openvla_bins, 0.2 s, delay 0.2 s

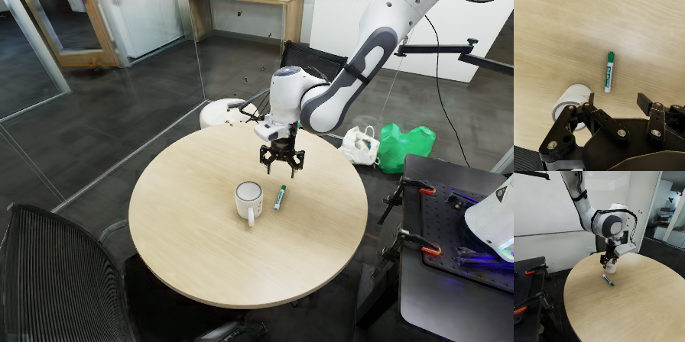R 81 10 854, 1 77 64, 96 16 -21, 78. Camera 741, -1 -72 -70

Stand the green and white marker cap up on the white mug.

131 125 131 123 130 131 224
